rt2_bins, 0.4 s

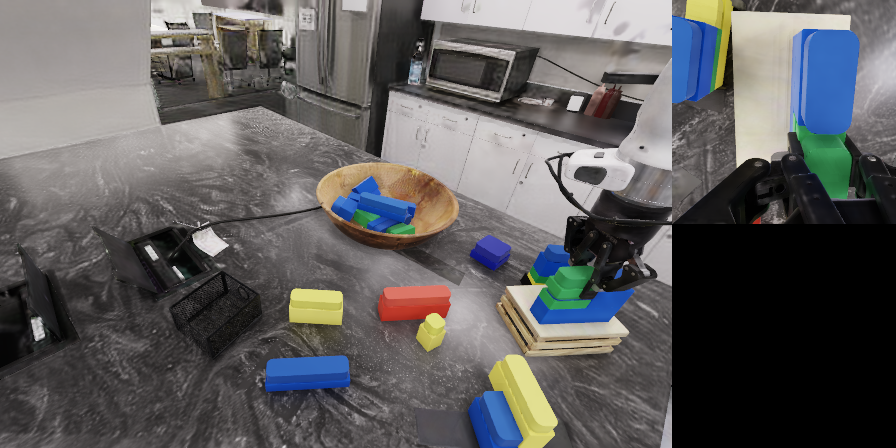R 249 53 140, -3 -3 -100, -62 78 -1, 32. Camera 386 580 496, 43 -69 -58, -83 -56 5

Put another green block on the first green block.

0 127 128 118 133 122 128 255
